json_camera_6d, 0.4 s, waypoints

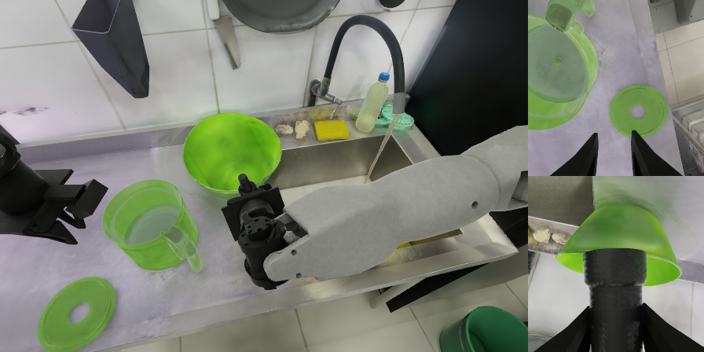R -26 45 531, -14 -24 96, -93 35 -5, 37. L -301 89 412, 13 67 73, -9 75 -66, 26. Base. Head -12 52. Camera 652, 1 -61 -79
{"right": {"position": [-0.026, 0.045, 0.531], "rotation": [0.324, 0.906, 0.271, -0.935, 0.351, -0.054], "gripper": 0.037}, "left": {"position": [-0.301, 0.089, 0.412], "rotation": [0.987, -0.022, -0.161, -0.091, 0.746, -0.659], "gripper": 0.026}, "base": [0.000, 0.000, 0.000], "head": [-0.210, 0.907]}

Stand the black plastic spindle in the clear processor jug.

{"right": {"position": [-0.026, 0.045, 0.531], "rotation": [0.325, 0.906, 0.270, -0.935, 0.351, -0.055], "gripper": 0.033}, "left": {"position": [-0.175, 0.012, 0.427], "rotation": [0.931, -0.022, -0.364, -0.231, 0.737, -0.635], "gripper": 0.025}, "base": [0.000, 0.000, 0.000], "head": [-0.212, 0.907]}
